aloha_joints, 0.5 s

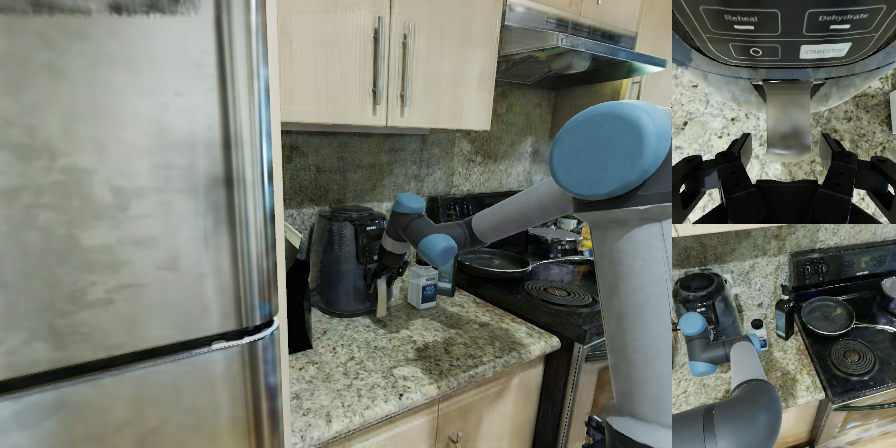R joints -175 -74 106 -146 -91 1, 628 190 130, 41 2 -91, 6 -100 0, 60. Camera -156 649 516, 90 -37 -22, -38 -93 0
[-3.049, -1.295, 1.844, -2.548, -1.584, 0.025, 0.70]

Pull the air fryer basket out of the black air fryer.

[-3.051, -1.284, 1.848, -2.569, -1.583, 0.025, 0.00]
